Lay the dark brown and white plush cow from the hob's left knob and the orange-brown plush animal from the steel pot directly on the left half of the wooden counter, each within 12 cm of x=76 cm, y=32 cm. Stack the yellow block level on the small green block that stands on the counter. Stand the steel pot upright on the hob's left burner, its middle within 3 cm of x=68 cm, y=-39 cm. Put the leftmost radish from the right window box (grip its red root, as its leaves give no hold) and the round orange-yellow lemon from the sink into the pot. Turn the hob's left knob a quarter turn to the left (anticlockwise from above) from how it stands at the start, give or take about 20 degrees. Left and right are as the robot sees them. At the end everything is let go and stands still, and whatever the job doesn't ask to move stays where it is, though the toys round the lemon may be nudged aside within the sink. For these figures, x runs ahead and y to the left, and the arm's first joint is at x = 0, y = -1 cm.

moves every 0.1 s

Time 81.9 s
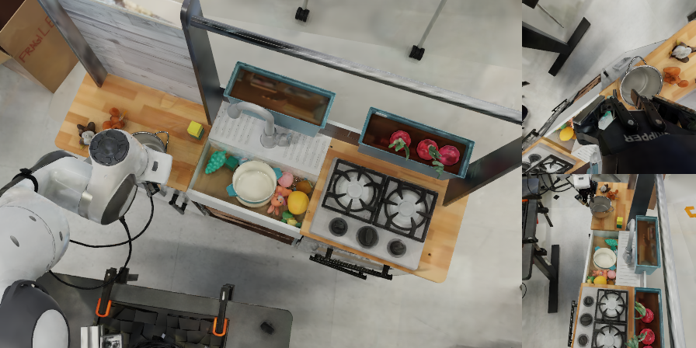C577 R425792316495600507446491584036e414645231

R502535506
R495534504
R497525504
R500516504
R500515503
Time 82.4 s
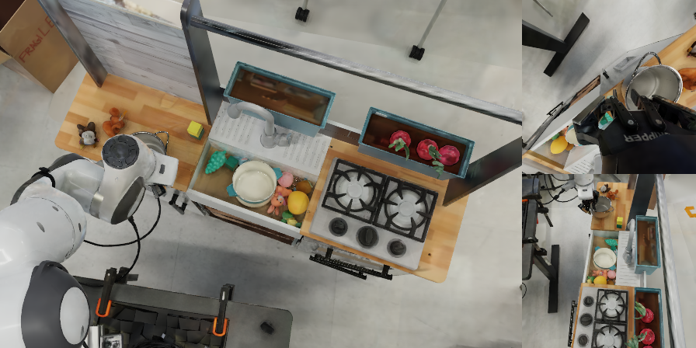C577 R426807317495600507445492583036e415657237

R499510502500500500464
R499504501500500500464
R499498502500500500467
R500499500500500500477
R500500500500500500486
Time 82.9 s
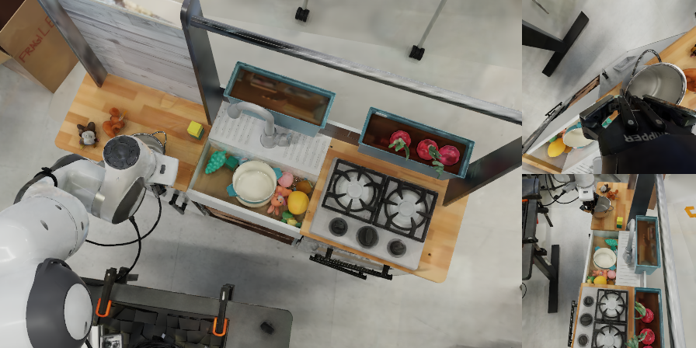C577 R425809318495600507445491583008e415658238

R500500499500500500493
R500500500500500500493
R500500500500500500493
R500480500
R500460500
R500448499
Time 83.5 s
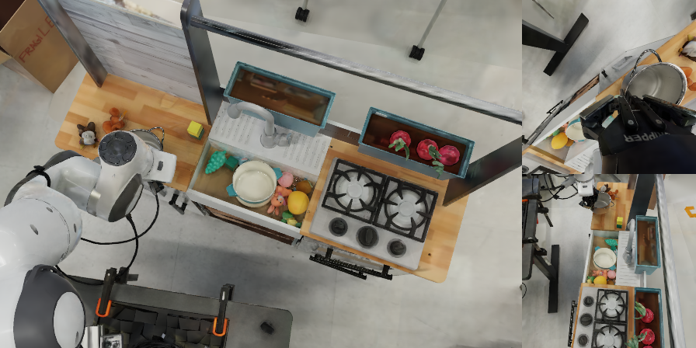C577 R425798319494600507445491583008e415653235

R500454497
R502480498
R501496499
R501503500
R501501502
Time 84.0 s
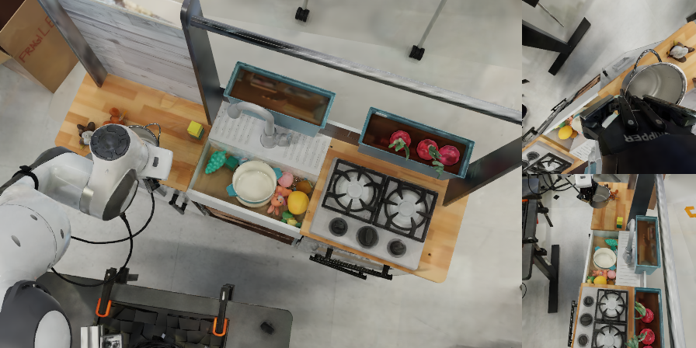C577 R425790317495600507445491583008e415645231

R500499502
hold
hold
hold
R517499496500504500493
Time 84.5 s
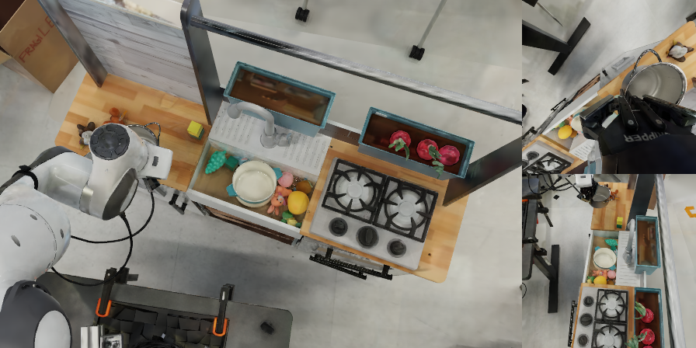C577 R426790318495600507446492584008e416645231

R533499490500508500493
R552499484500511500493
R556498482501513500493
R557498482501513500493
R556498481500513500493
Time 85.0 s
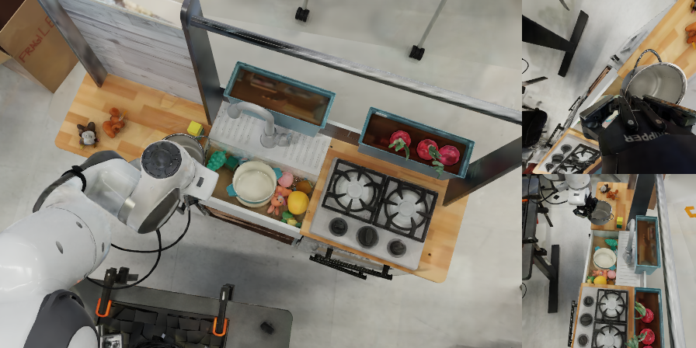C577 R454790309498600508466492594008e425642231

R556498482500513501493
R557498483500513501493
R558499484500514501493
R558499486500514500493
R558500490501515500493
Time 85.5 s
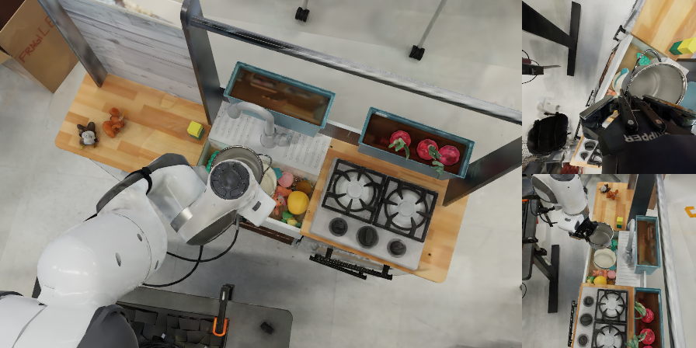C577 R486789300500600508493492599008e437642230

R558502492501516500493
R560502495500517501493
R560502497500517501493
R560502501500518500493
R560503501500518500493
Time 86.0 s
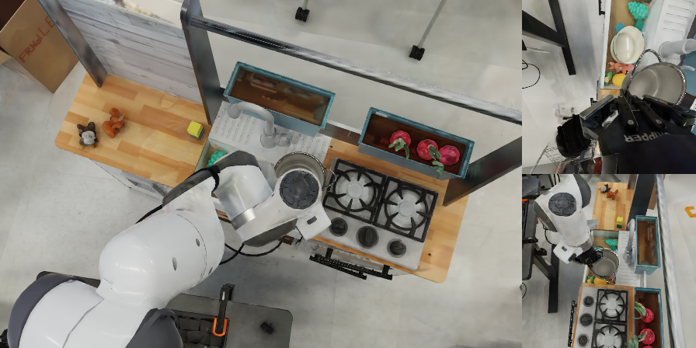C577 R519789297503600508527491596008e449650233

R560503504500519500493
R562503506500520501493
R553505506500518501493
R543507506500516501493
R525516505500508500493
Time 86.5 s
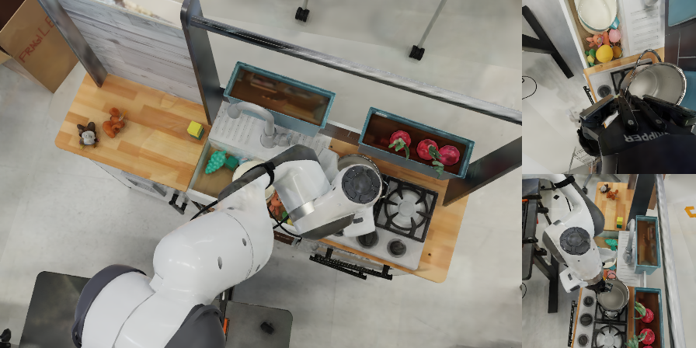C577 R546792299505600507556492582008e461665235

R513523503
R504523502
R502516502
R500505503501500500525
R500501502501500500525
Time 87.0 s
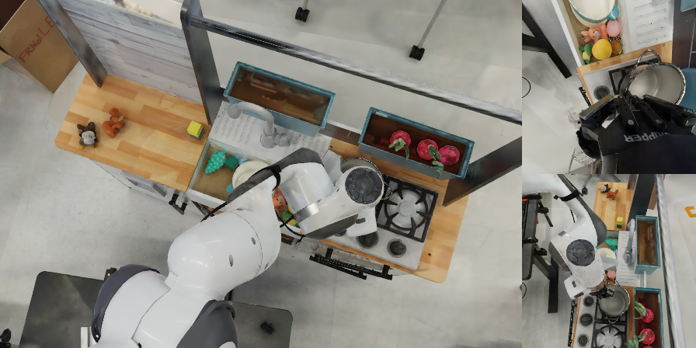C577 R548800299505600507556492582009e464672235

R500500501501501500523
R500501500500501500514
R500501500500500500506
hold
hold
R500486500
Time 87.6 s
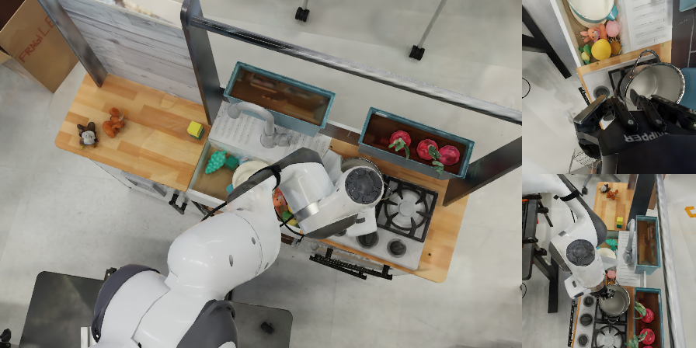C577 R548800299505600507556492582033e464672235

R500470500
R493461500
R487465499499499501500
R471484502497493501520
R458495506496488502520
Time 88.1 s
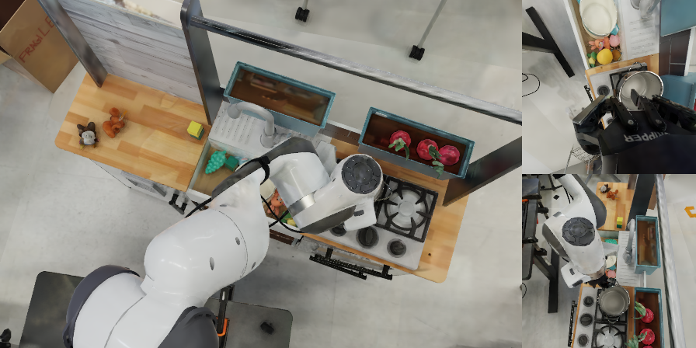C577 R540785301503600505550494586040e458660234

R450502509495486502537
R450502509495486502528
R462515505497491502526
R475527503499495501517
R492545500500498500509
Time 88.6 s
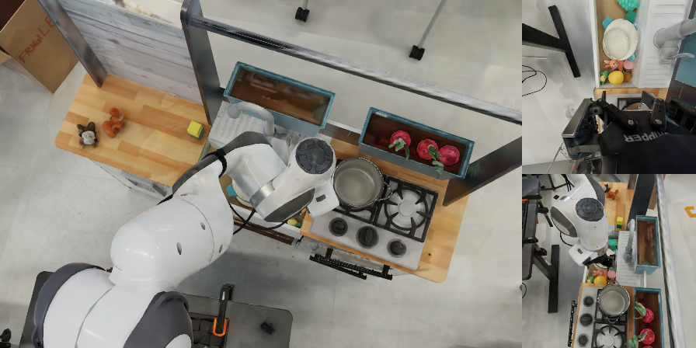C577 R521791304500600500534500594079e450659237

R498554502
R502546503
R502535503
R500513503
R500503502
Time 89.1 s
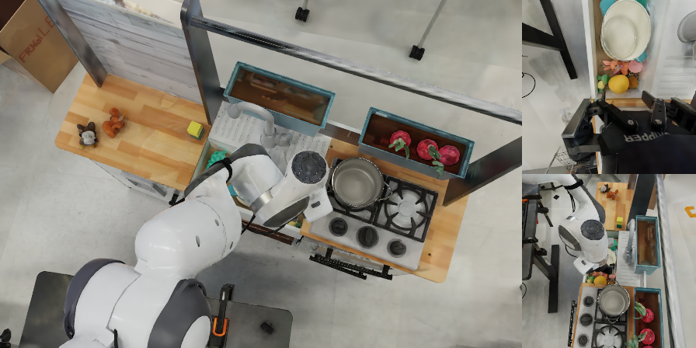C577 R520812305500600500534500594080e454674239

R500498501
hold
hold
hold
R501514500
R502527499
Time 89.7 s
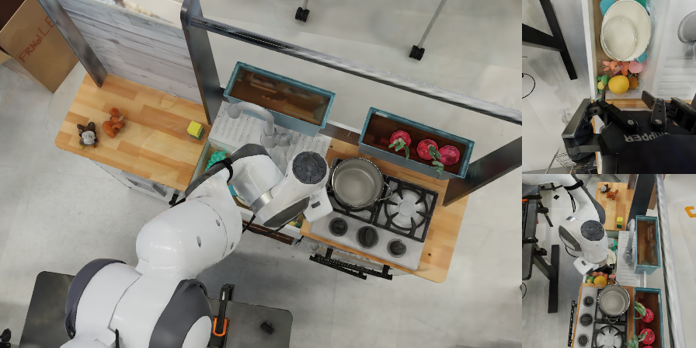C577 R520814304499600500534500594080e454676239

R503538500
R502537502
R501525504
R501518503
R501515502
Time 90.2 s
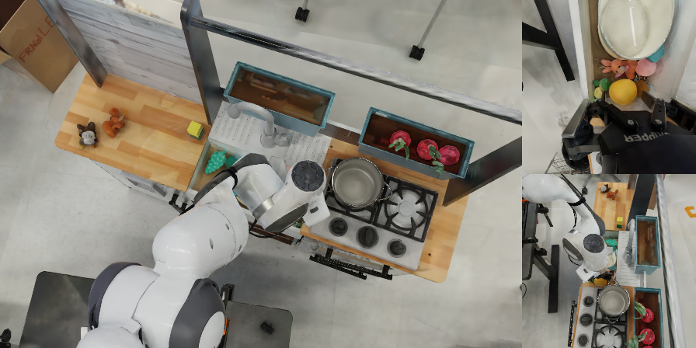C577 R521829304499600500534500594080e457689239

R501517501
R501511502500500499460
R501503502500500500460
R500498502500500500460
R500499500500500500460
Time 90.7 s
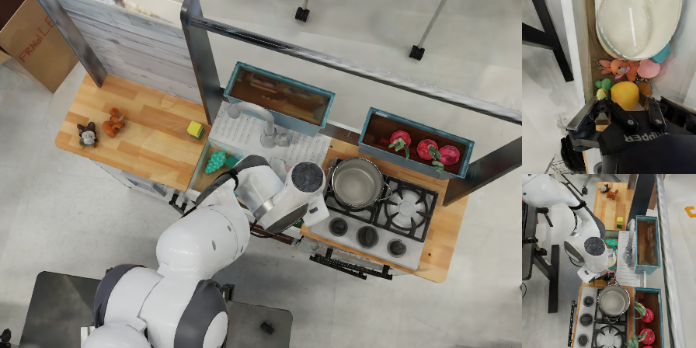C577 R521832305499600500534500594057e458693239

R501501499500500500460
R500500499500500500460
R500500500500500500460
R500500500500500500460
R499486501
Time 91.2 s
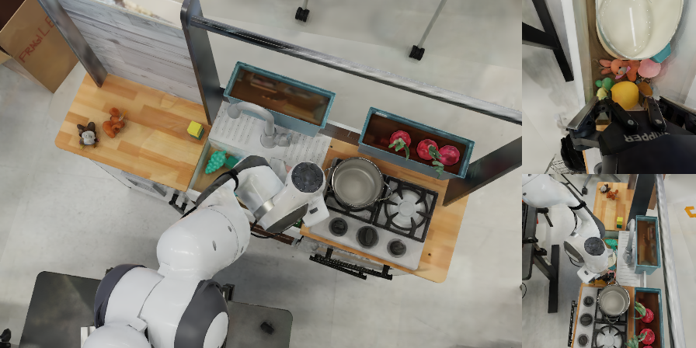C577 R521832305500600500534500594056e458691239

R498472501
R497457500
R497455498
R498452497
R498447498
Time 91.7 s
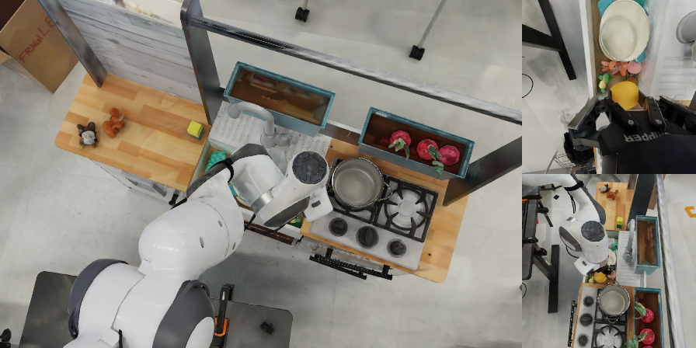C577 R520810306500600501534499594056e454674239

R498453498
R498463497
R500486497
R500497498
hold
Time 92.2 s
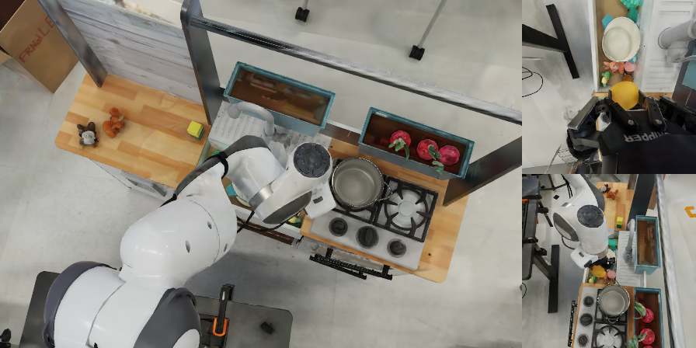C577 R520798305499600500534500594056e452662237

hold
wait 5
R500484500
R500468500
R507455501
R516456500
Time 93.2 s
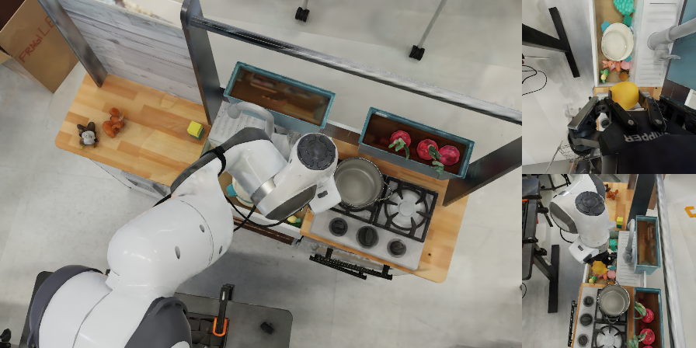C577 R522784306500600501534500594056e451657235

R535475503500489498490
R546489507502479496490
R556500510503478496490
R559502511503479497490
R553503512503480498490
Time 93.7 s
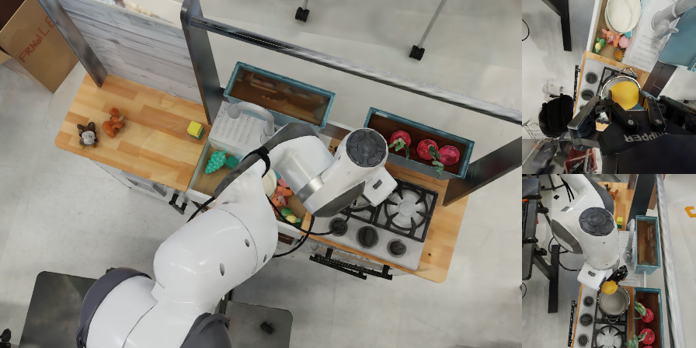C577 R549779309506600505499495600056e464664233

R547506511503480498490
R530522508502489498490
R518535506
R506540505
R503534504
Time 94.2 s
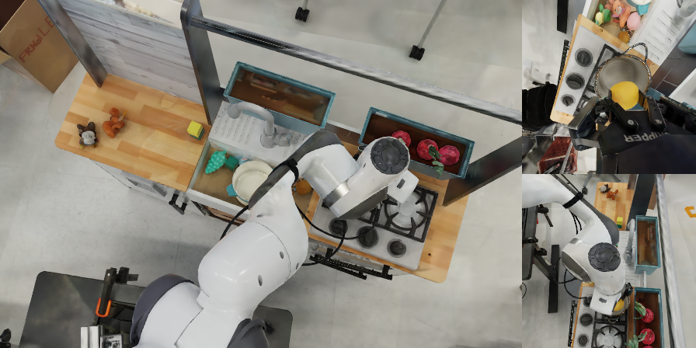C577 R560794312507599507485494599056e475683230

R502522501
R502517501
R501508502500500500515
R501502501500500501515
R501497501500500501515
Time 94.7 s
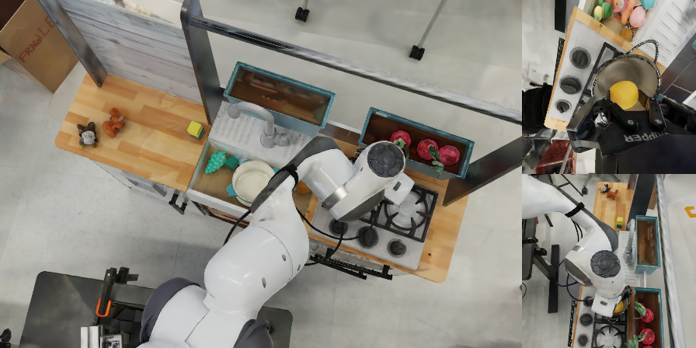C577 R560800312507599507485494599062e476690230

R502497500501500500508
hold
hold
hold
hold
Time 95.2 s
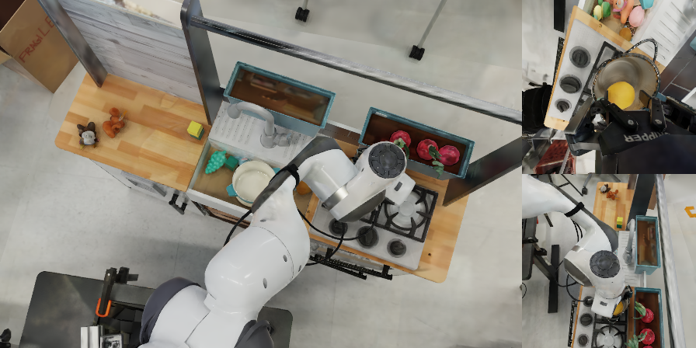C577 R561800312507599508485493599070e476689230

hold
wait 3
R500486500
R500470500
R499451500
R499445499
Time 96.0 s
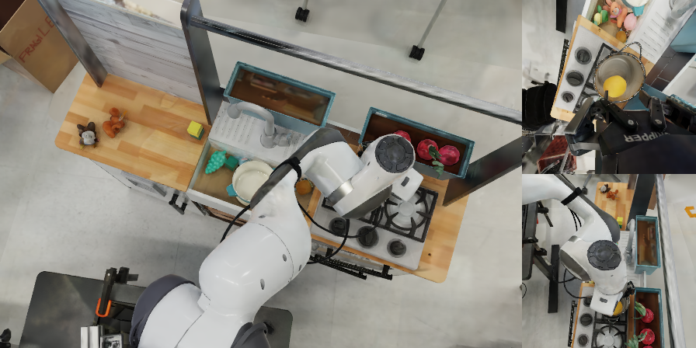C577 R561785313507599509485492599070e475679230

R505455504500496497493
R511466509502491494493
R512483510505485489495
R511490508508481485500
R509493508509480484500
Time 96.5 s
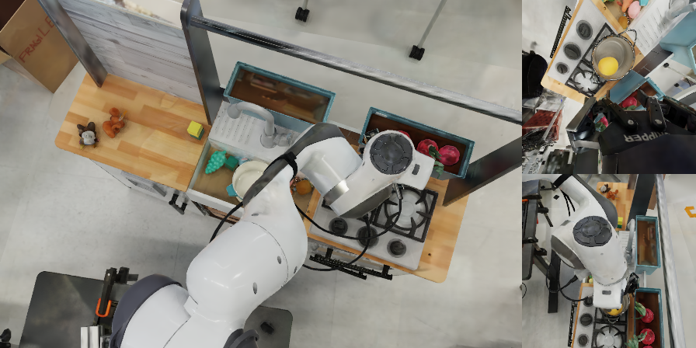C577 R566771317519596518463490592063e472667230

R510493509509480484500
R514493511509480485500
R515494512509479485500
R515494514509479486500
R516493514509480486500
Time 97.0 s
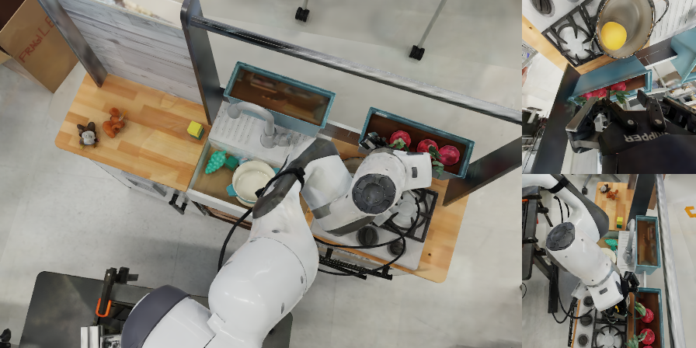C577 R573766324535582546425495565063e478665225

R514496511508484488500
R511498509507488491500
R505500506503494495500
R503500502
hold
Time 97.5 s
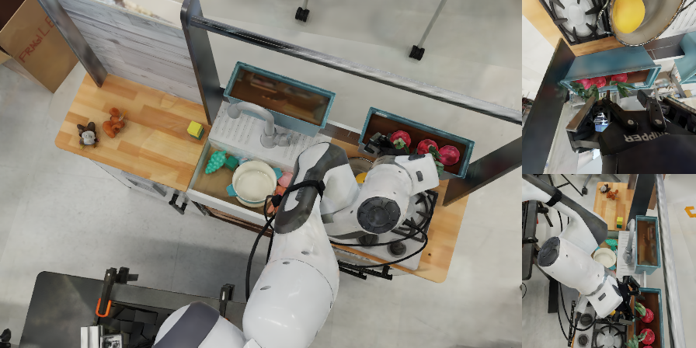C577 R576765328536574556415500553063e486669219

hold
R503501497
hold
hold
hold
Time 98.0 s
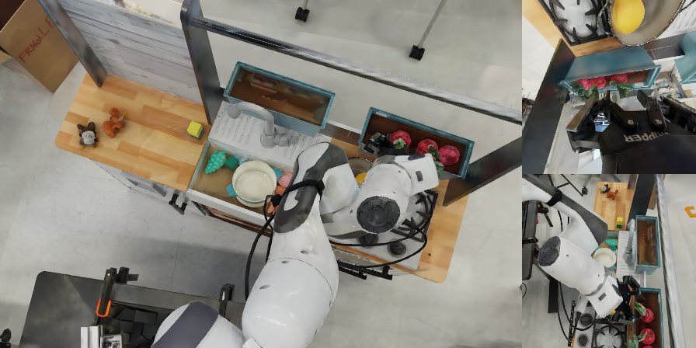C577 R577765327536575556416500554063e485670220

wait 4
R504512507
R508524514
R510528516
R510522514
R508512510
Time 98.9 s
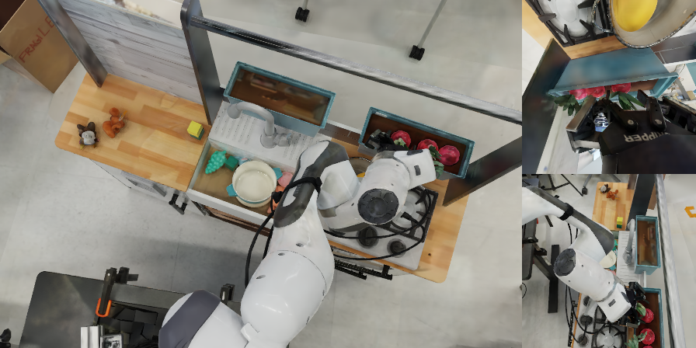C577 R580776333536575556416500554063e484685223

R507509508
R505510506
R505511506
R504506503500500500460
R502501501500500500460
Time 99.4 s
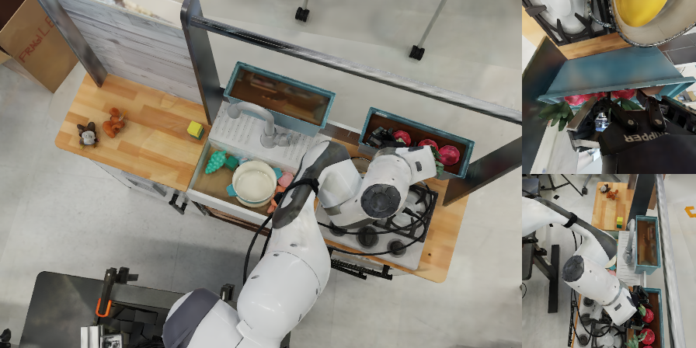C577 R582780336536574556416500554056e483697223

R501498499500500500460
R501500499500500501460
R500501499500500500460
R501500499500500500460
R500500500500500500460
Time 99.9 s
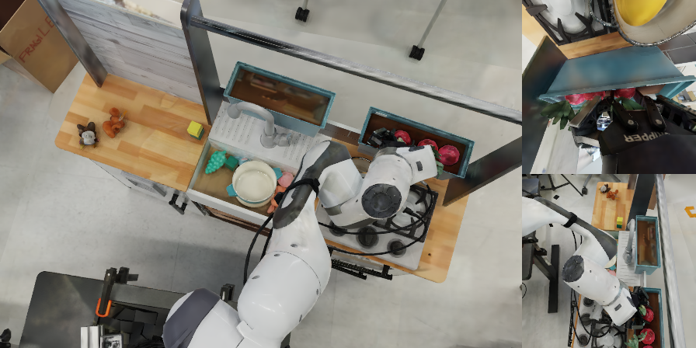C577 R582780336536575556416500554048e483695223

hold
R499487497
R497474495
R494468491
R491473488
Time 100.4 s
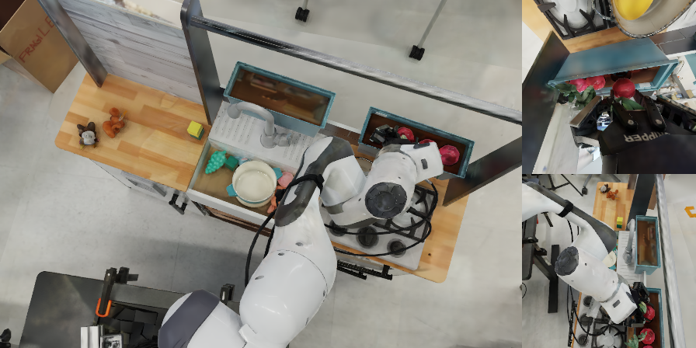C577 R580769334535575556416500554048e484681223

R486482481499502501490
R481482477498503502490
R467487468493509508490
R456493462488515514490
R458497466488515513490
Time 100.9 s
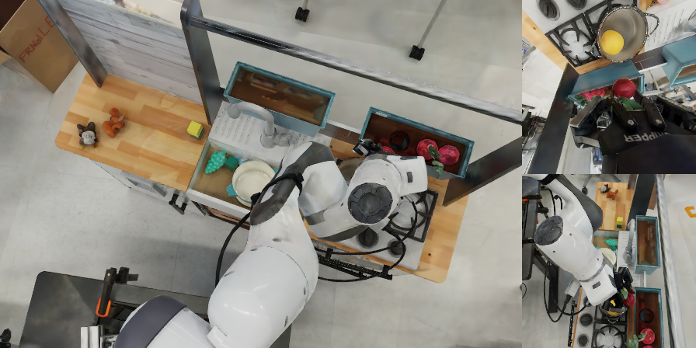C577 R565763320531585542425495566048e476656222

R467496475491512509490
R489502483495506504490
R501501492
R503499500
hold
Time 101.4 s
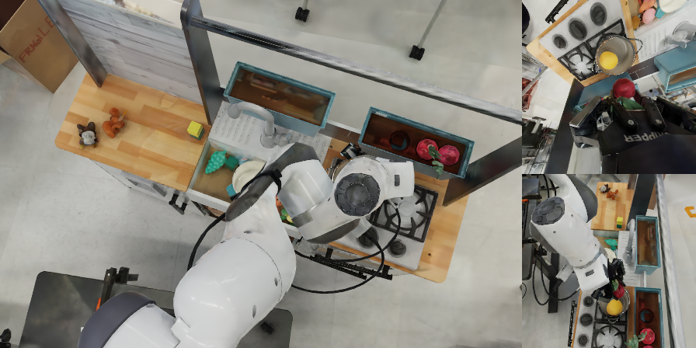C577 R559763315529589535430495571048e469649224

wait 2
R498505499500508504490
R496510498499515507490
R492514499497521510490
R491515499497525512490
R492516498496526513490
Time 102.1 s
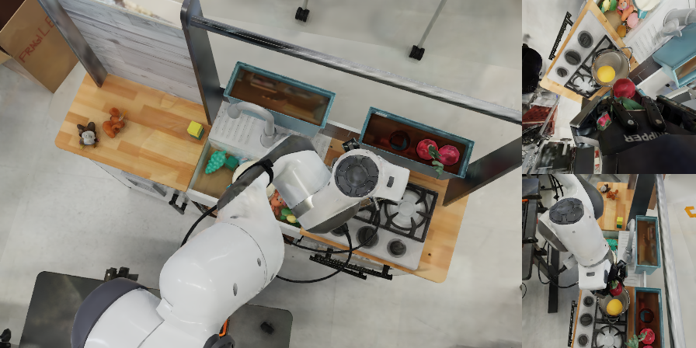C577 R556769314524594525456488589048e465654228

R494515497497526512490
R494515498497526512490
R494515499497526512490
R495525499497519510490
R495535500498512506490
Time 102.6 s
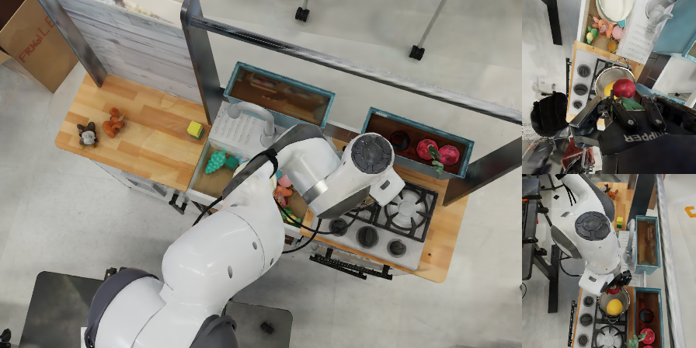C577 R552781312510599510505489599048e465665233

R497539500500506502490
R500533502
R501523502
R501520501
R500517502
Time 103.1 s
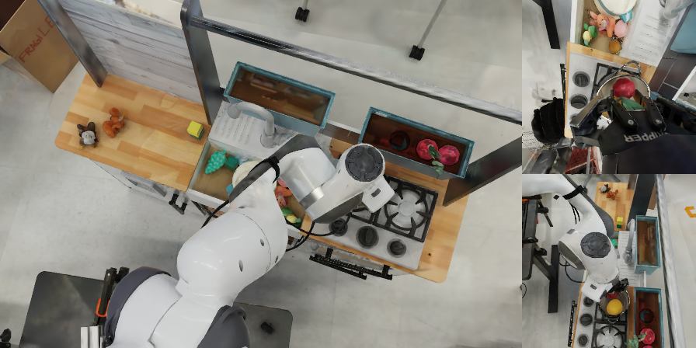C577 R551796311509599510508489599048e468676234

R500515502
R501506502501501500514
R501500502501501500511
R500497501500500501511
R499499500500500501505
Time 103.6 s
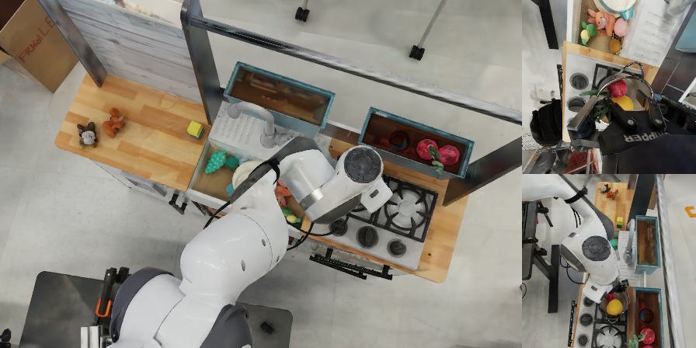C577 R551799312509599510509489599059e468679234

hold
hold
hold
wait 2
R500482500
R500465500
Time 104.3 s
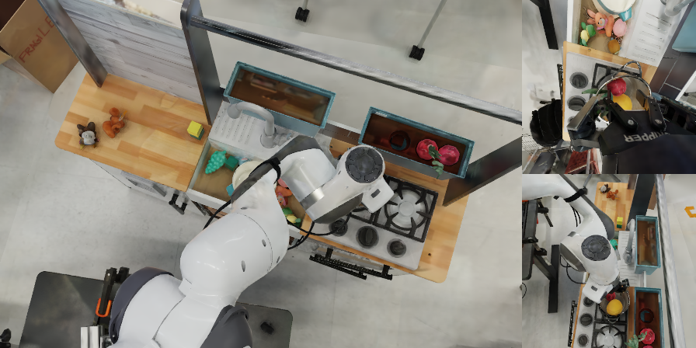C577 R552795312509599511509488599059e468676234

R496459490499497500500
R492469480497493499500
R488488459495484497493
R483496447494476496493
R482501441495474497490
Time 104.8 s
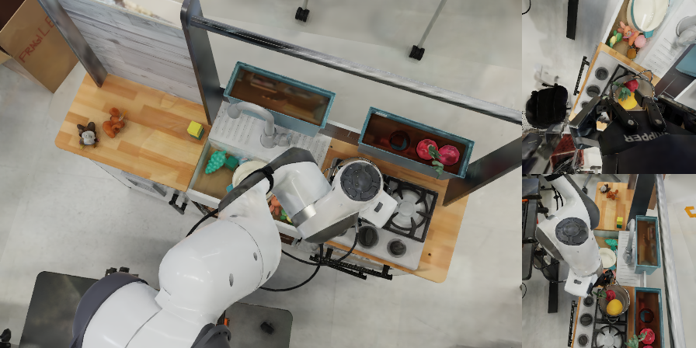C577 R547784298510599507485495599052e463657231

R484501447495474497495
R492516466497484498500
R497530483499494499500
R504547500
R508554507
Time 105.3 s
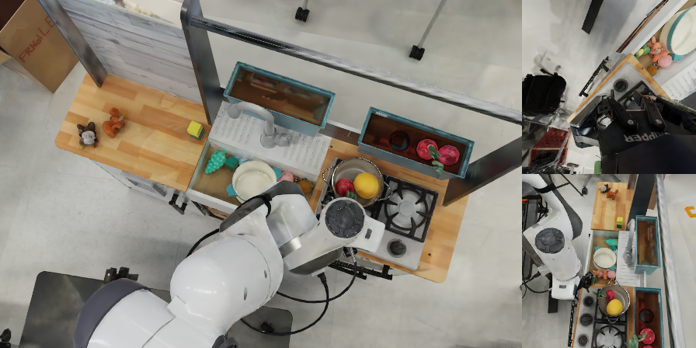C577 R543798282511599504460500592047e466655228

R508544510
R506530507
R504516505
R503513503
R502509502500500500460
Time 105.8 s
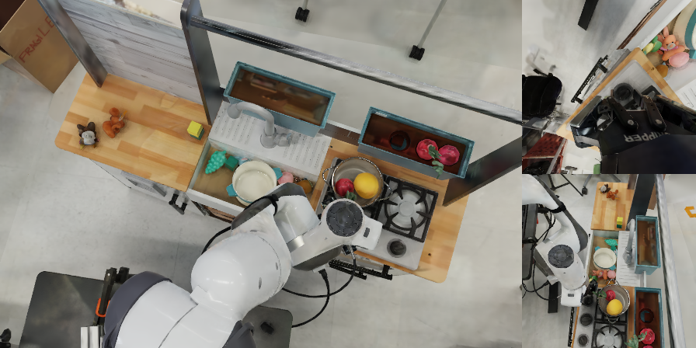C577 R545811284511599505460500592045e470668231

R501503502500500500460
R501499502500500500460
R500500500500500500466
R501500499500500500468
R501500499500500500468
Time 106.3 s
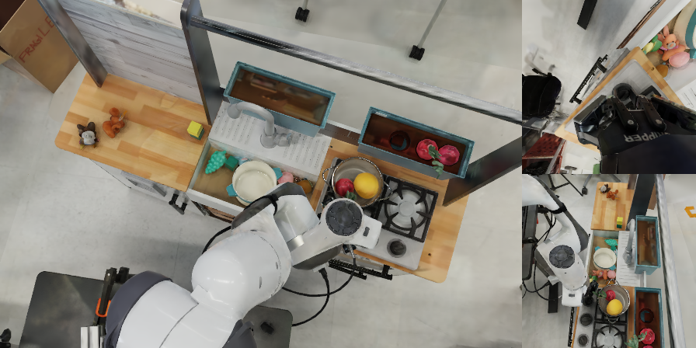C577 R545812285511599505460500592032e471669231

R501500499500500500468
hold
R501500499500493500490
R501500498500485500490
R501500498500479500490
R501500498500477500490
R501500499500474500490
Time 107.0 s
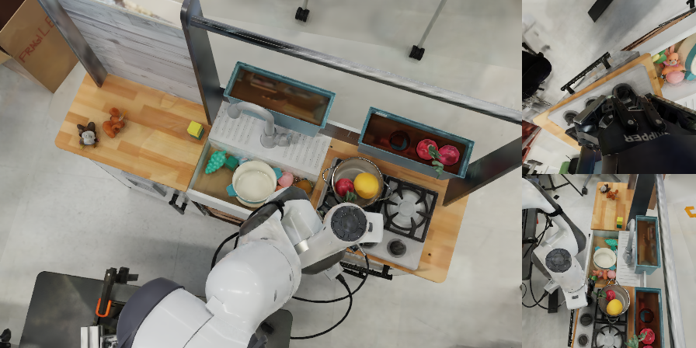C577 R545812285509599508431500573032e475667227

R501500499500472500490
R501500499500470500490
R502500499500469500490
R502500499500469500490
R502500499500469500490
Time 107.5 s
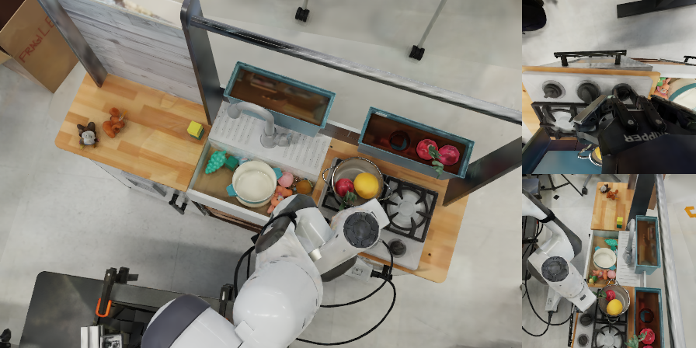C577 R545812284503599511403500523032e483667221

R502500500500469500490
R501500500500470500490
R501500500500473501490
R501500500500476501490
R501500500500480501490
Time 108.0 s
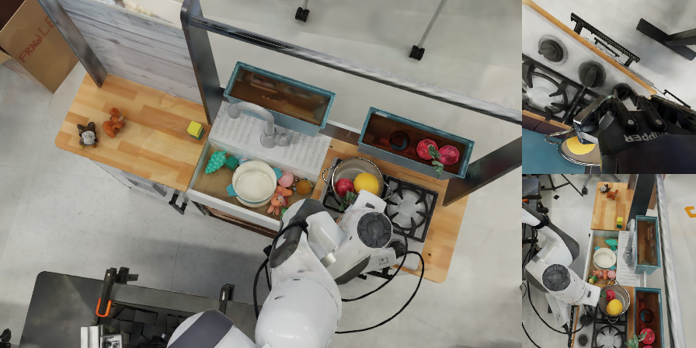C577 R546812284497599512404500471032e489668216

R501500500500482500490
R501500500500490500490
hold
R500500500500501500516
R500500500500500500516
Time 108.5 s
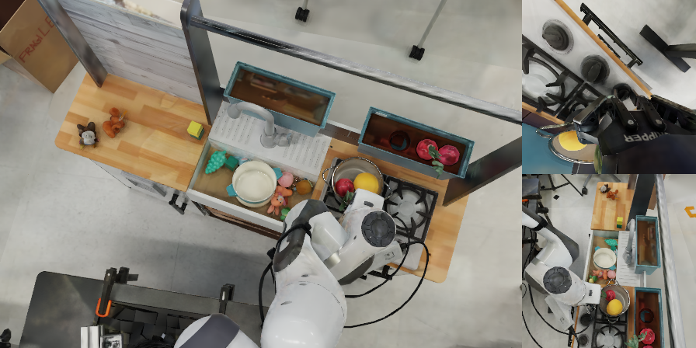C577 R546812284495599511408500460036e490669214

R500500500500500500516
R500500501500500500509
R499500502
hold
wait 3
R499485498
